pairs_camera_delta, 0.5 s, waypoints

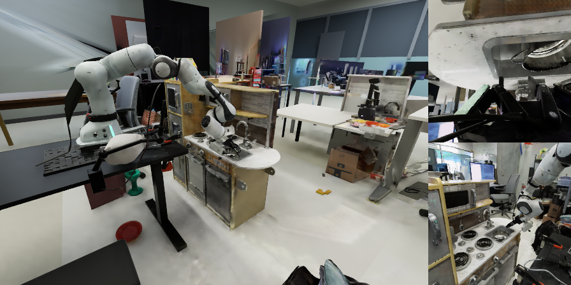R 152 48 1303, 58 49 65, -57 -33 75, 50. Camera 590, 0 -93 -38

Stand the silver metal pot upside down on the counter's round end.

position x=-4 y=-6 z=+10 rotation rx=-1.2 ry=-2.1 rz=-0.8 grip=-1
